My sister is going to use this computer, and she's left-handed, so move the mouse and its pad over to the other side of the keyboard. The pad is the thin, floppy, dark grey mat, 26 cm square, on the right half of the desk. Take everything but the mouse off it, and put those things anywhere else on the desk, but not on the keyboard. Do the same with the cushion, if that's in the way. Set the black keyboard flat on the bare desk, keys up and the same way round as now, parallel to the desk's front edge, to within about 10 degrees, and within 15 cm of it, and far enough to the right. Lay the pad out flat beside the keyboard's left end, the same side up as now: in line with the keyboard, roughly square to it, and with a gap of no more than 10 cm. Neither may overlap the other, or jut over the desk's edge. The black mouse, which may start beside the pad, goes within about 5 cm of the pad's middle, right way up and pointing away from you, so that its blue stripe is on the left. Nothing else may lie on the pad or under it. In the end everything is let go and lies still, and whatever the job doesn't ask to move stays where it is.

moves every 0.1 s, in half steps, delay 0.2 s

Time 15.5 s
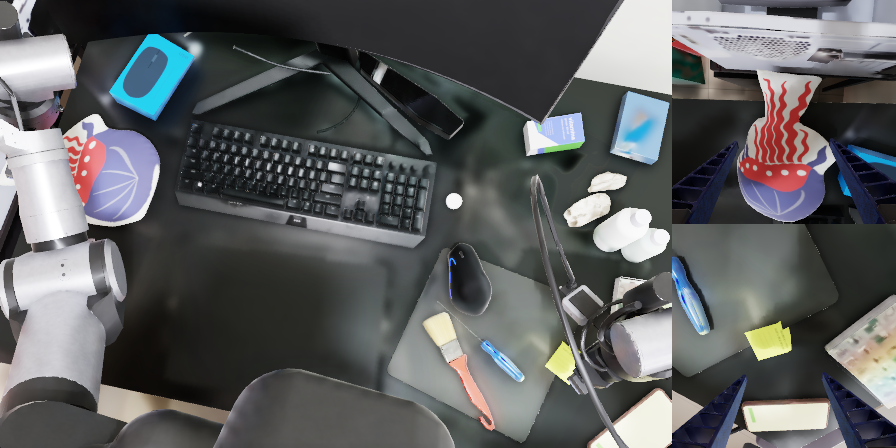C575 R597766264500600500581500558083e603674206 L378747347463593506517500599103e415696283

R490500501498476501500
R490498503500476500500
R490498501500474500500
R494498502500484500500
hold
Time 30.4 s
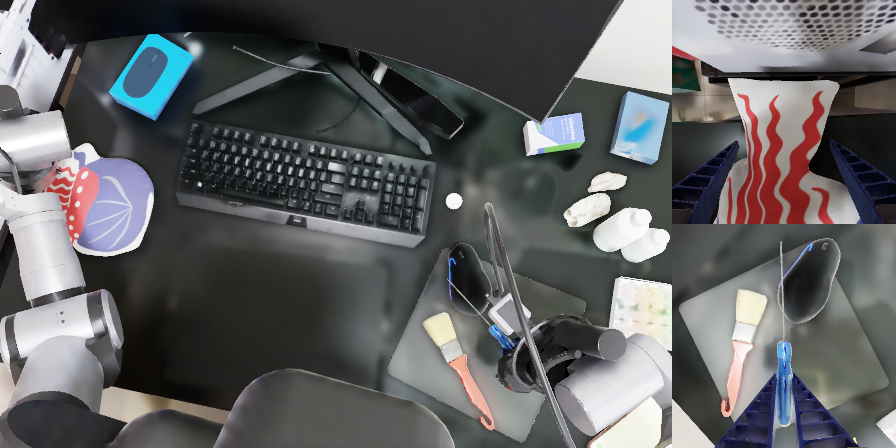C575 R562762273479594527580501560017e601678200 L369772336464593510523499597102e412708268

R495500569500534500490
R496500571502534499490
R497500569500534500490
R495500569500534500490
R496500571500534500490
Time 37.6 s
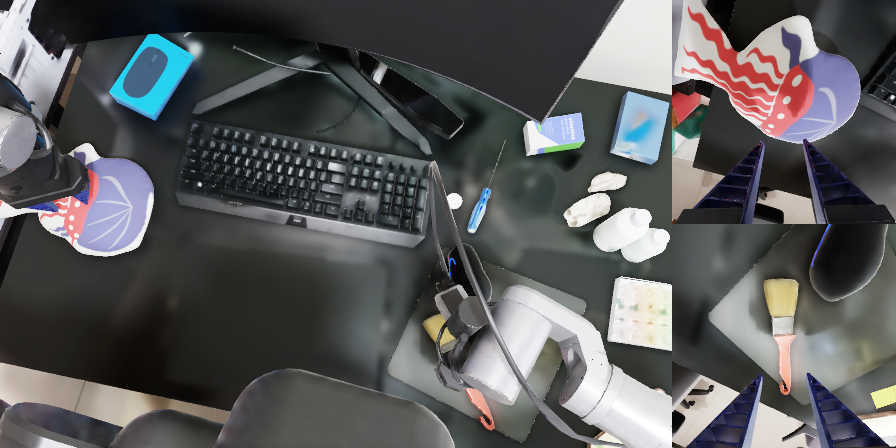C575 R547761261499600500591501542049e596681225 L393750322500600501596499526045e376680262

hold
R500520500
R501540498
R502552493498502499500
R500548494
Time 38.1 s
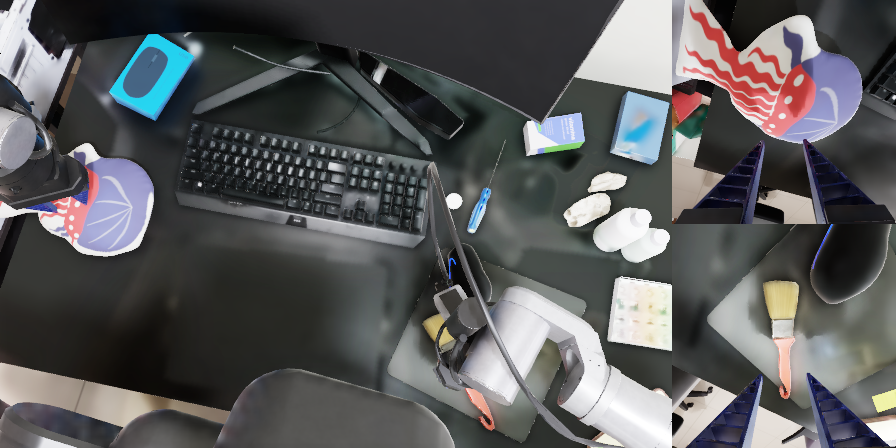C575 R547765261499600501591501542049e596683225 L393750322501600501596499527045e376680262

R500538494
R501532496
R501528498
R501522498
R501518498
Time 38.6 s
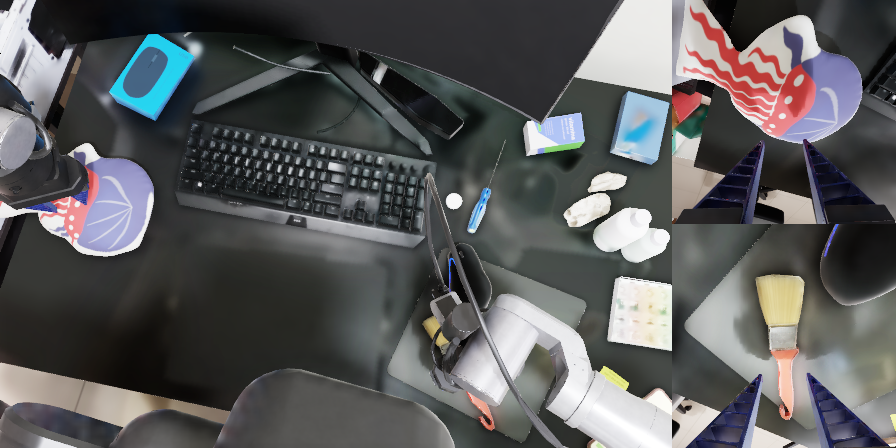C575 R547774260499600500591501542049e594687224 L393750322501600501596499527045e376679262

R499516498
R499510498
R500508500
R500512500
R500514500
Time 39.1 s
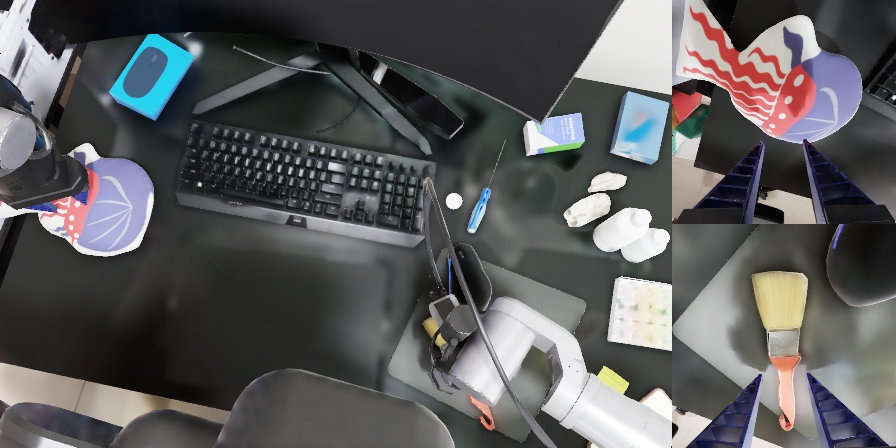C575 R548777260499600500591501541049e593688223 L393750322501600501596499527045e376679262

R501510498
R502504499499500498460
R502502499499500498460
R500500500500500500464
R500500500500500500481
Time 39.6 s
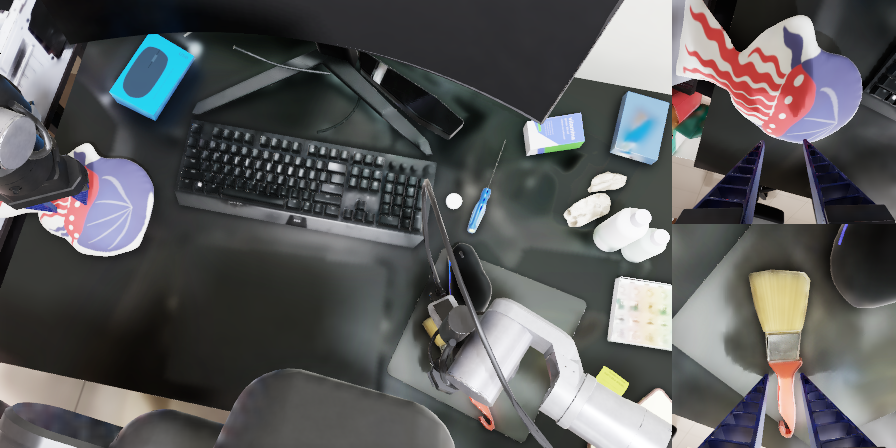C575 R548779260500600500591500542020e592689223 L393750322501600501596499527045e376679262

R500500500500500500481
R500500500500500500481
R500476500 L514502492500504500500
R500452500 L529502484500506500500
R502436508 L539504482500508500500
R504434509 L538504480500510500500e494484500
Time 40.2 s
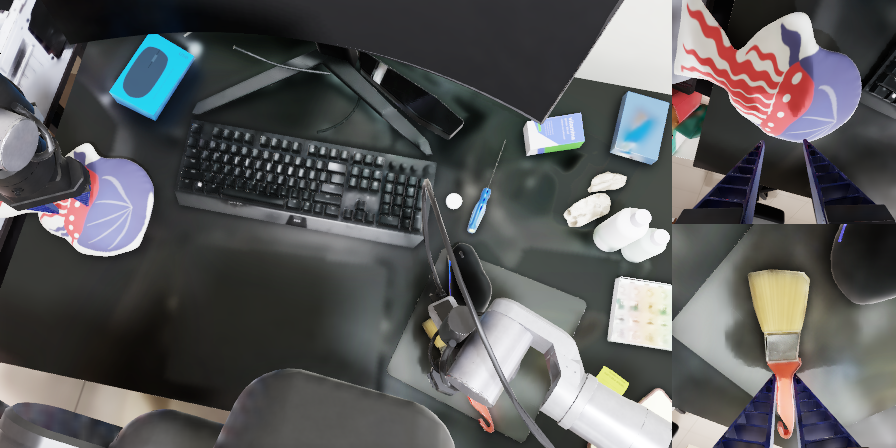C575 R547775259500600499591501541019e593687224 L395751321501600501597499525045e375679262

R517444527502492499490 L542504479500510500500e492478502
R529458540502484499490 L538502480499510502500
R538478552501482498490 L544504478500512500500
R543492555501482498490 L544502480500512500500
R544496557500482500490 L544504478500510500500e499492504
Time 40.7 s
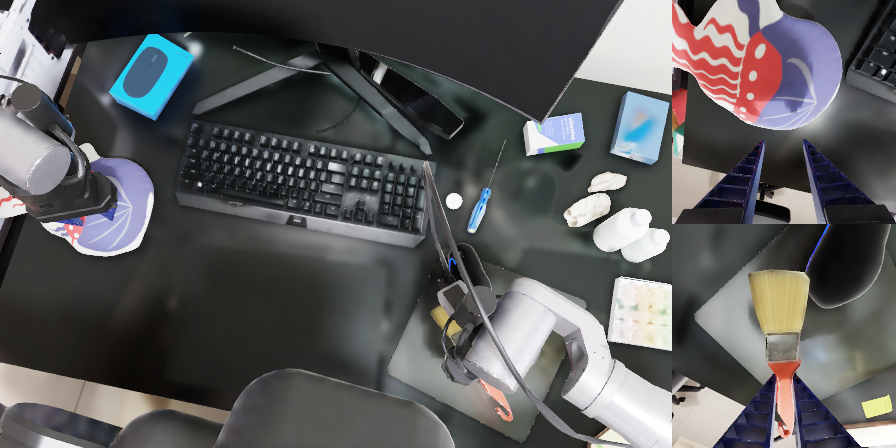C575 R552763266500600499586500551019e596680227 L405751316500600501598500518045e374677262

R544498557500482500490 L544504480500510500500e500488506
R544498559502482499490 L540502479500512500500
R541498555502482499490 L543502481501512498500
R542498557502482499490 L544502480502510499500
R540498558500482500490 L544502478500510500500
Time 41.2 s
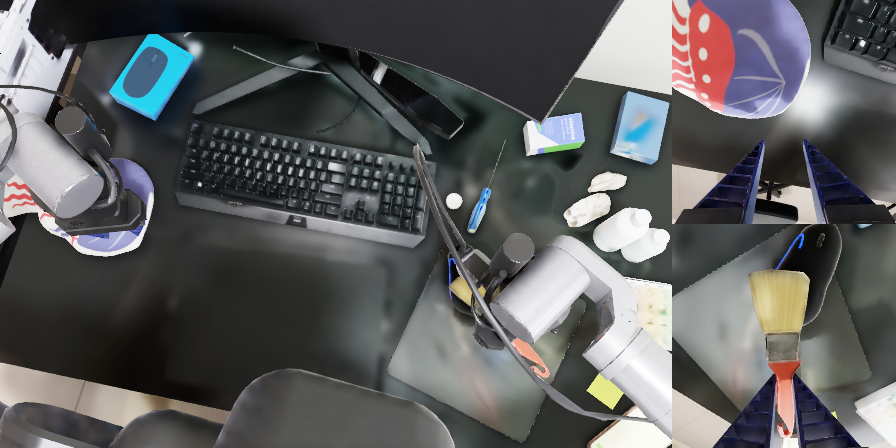C575 R563763279500600500575500566019e595677231 L416753310500600500600500509045e375677263

R541498555500482500490 L546502480499512498500e508496516
R541498555500482500490 L544504480500510500500e508492516
R541500555500482500490 L543502481501510502500
R539498556502482499490 L544502478500512500500
R541498554500482500490 L544502478499512498500
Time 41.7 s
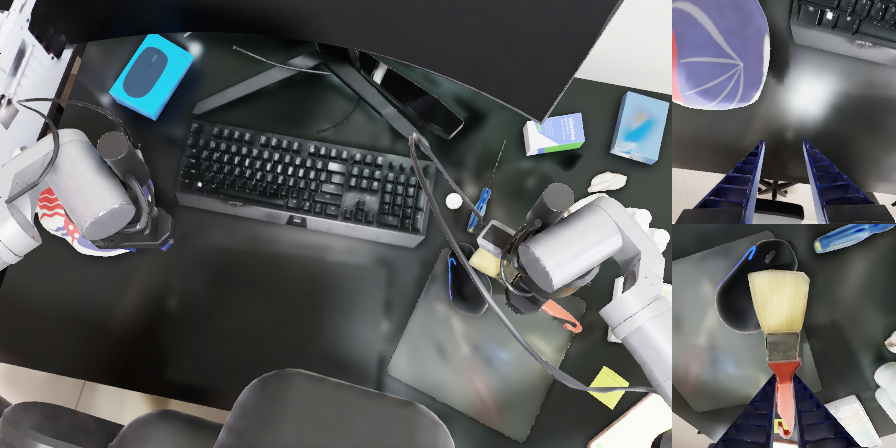C575 R574763293500600499561500579019e592675238 L426754305500600500600500502045e377678266

R541498555500482500490 L544502480500510500500
R541508554500482500490 L544502480502510499500e516498521
R540516550500480500490 L544502480501510498500e514494521
R527538534500488500490 L540502479500510500500
R515548519 L541502481500510500500
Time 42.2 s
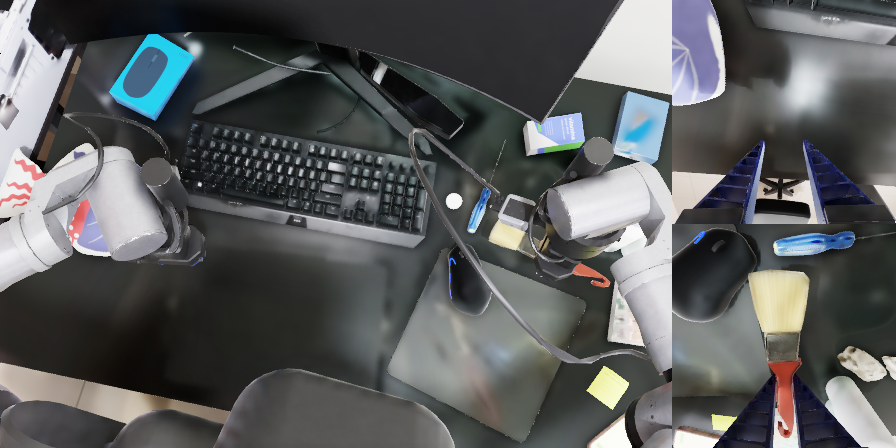C575 R584765307500600499544501590019e586676246 L437755299500600500600500494045e381681269

R507538504 L528500489500508500500
R504530501 L523500492502506499500e508490516
R502532499 L520500491e506486517
R501532498 L518498491500506500500
R503526497 L517498494
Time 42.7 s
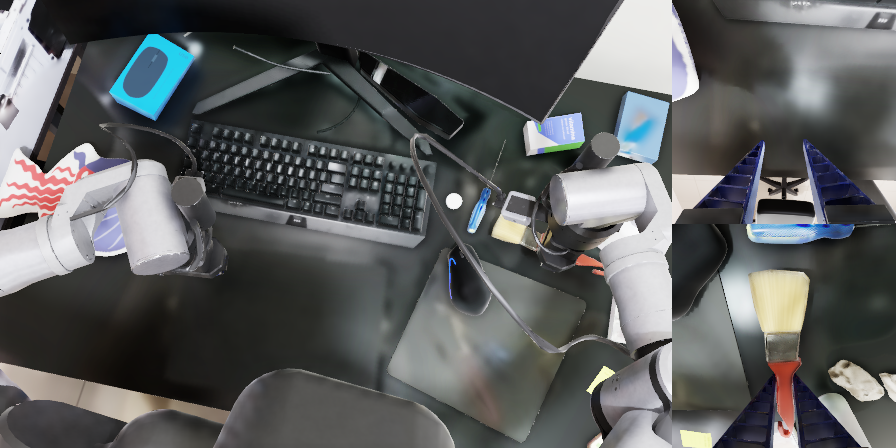C575 R586774310500600500543500590019e580679250 L444755296500600500599500488045e385681273

R501516498 L513500495
R499510498 L511500495500504500500e503488512
R500508500 L513500495e505486513
R499510498 L512498497
R501508498 L513500495502504499500
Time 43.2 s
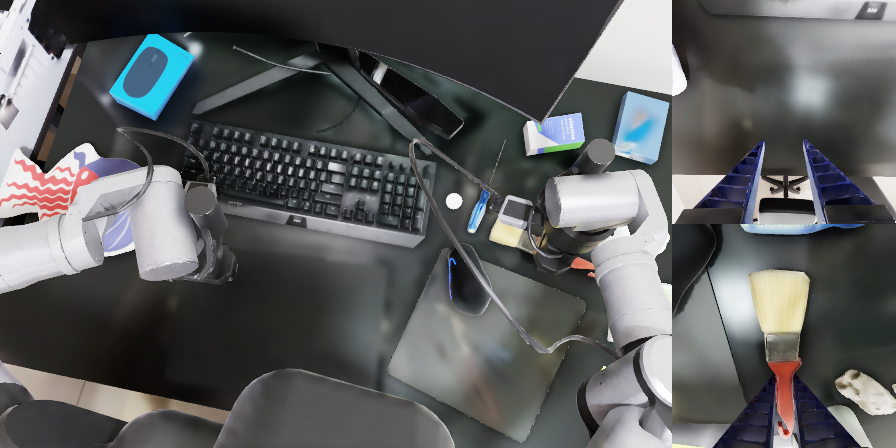C575 R586778310500600500543500590019e577681251 L447755294500600500599500486045e386681275

R499508498 L513500495
R500508500 L513500495
R499506498500498500518 L508498498e503486512
R500502500500498500518e505490503 L504498499e501482510
R502500499500500500515e505490503
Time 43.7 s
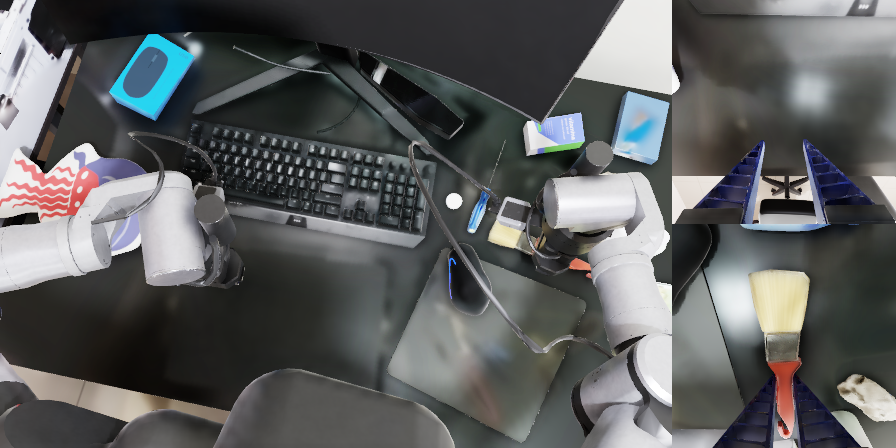C575 R586780310500600500543500590021e576682252 L449756293501600500599499485045e388680277

R507498502
hold
hold
hold
hold
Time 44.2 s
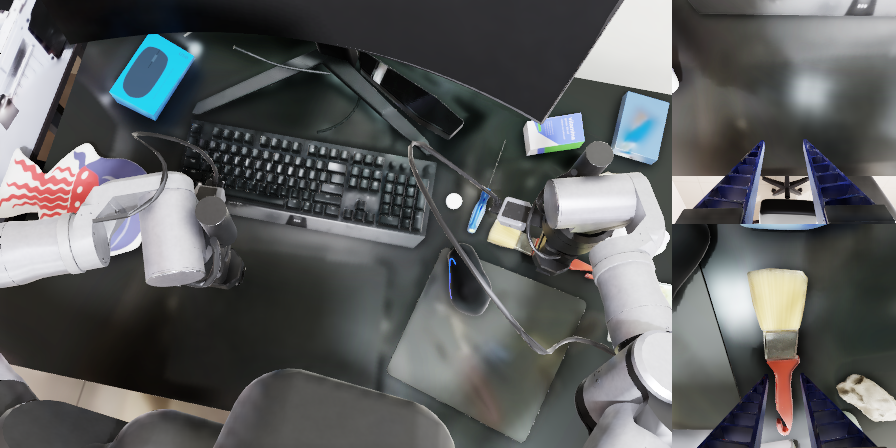C575 R586780309500600500543500590036e576681252 L449756293500600501599500484045e388679278

hold
hold
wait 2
R500474500
R500452500
R496436501
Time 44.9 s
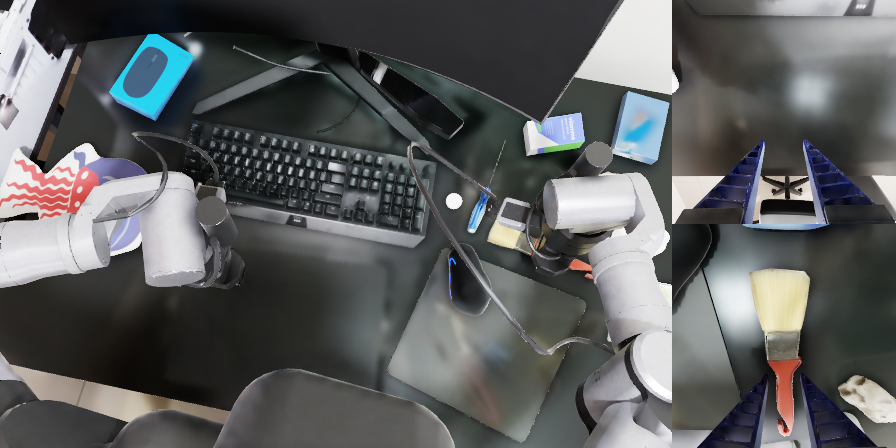C575 R586778309500600499543500590036e578680251 L449755293500600501599500484045e388679278

R492434500
R483444496500506500507
R473456492500514500507
R466472490500524500516
R468482490502532499513
